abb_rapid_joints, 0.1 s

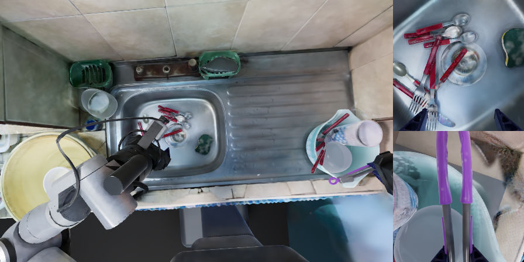R joints -66 -129 76 -137 -83 62 14, 210 -468 263, 13 -32 -94, -93 -36 -1, 21. L joints -35 66 -16 -136 72 93 65, 330 188 252, 30 -23 -93, -62 -79 0, 61. Camera 331 70 871, 5 0 -100, -7 -100 0
T_ROB_R: MoveAbsJ [-66.5,-128.9,75.6,-137.4,-83.3,62.3,14.2], vmax, fine, tool0;
T_ROB_R: g_MoveTo 20.5;
T_ROB_L: MoveAbsJ [-35.1,66.1,-16.0,-135.9,71.8,92.6,65.0], vmax, fine, tool0;
T_ROB_L: g_MoveTo 60.8;

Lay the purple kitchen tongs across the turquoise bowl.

T_ROB_R: MoveAbsJ [-65.1,-127.2,77.7,-137.5,-80.3,60.7,16.4], vmax, fine, tool0;
T_ROB_R: g_MoveTo 0.0;
T_ROB_L: g_MoveTo 60.0;
